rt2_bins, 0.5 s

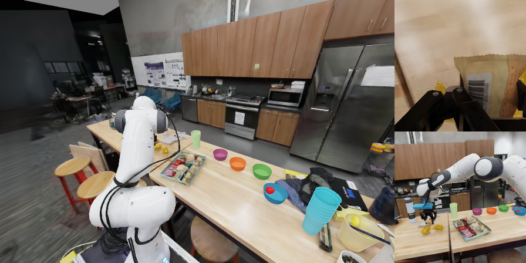R 502 526 122, -10 4 -99, 38 92 0, 49. Camera -127 -335 701, 75 49 -44, 52 -85 -5

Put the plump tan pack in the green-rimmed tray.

0 128 128 127 128 127 128 230
